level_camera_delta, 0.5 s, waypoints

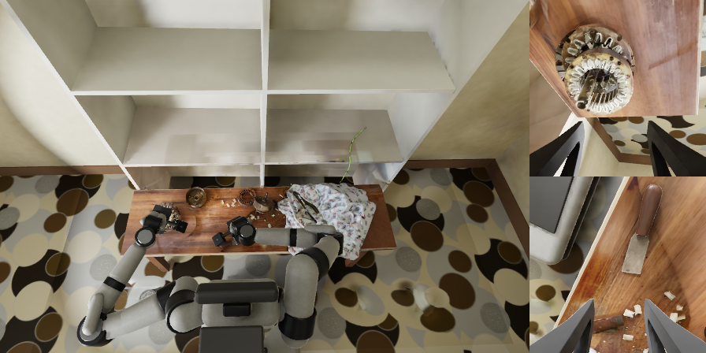R -87 1240 436, 0 100 -1, -49 1 87, 39. L -410 1166 474, -23 93 28, -28 21 -94, 49. Camera 1342, 1 86 51, 100 -1 0

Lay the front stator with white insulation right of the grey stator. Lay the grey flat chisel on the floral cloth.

R440546500500522500501 L485545505501496500499
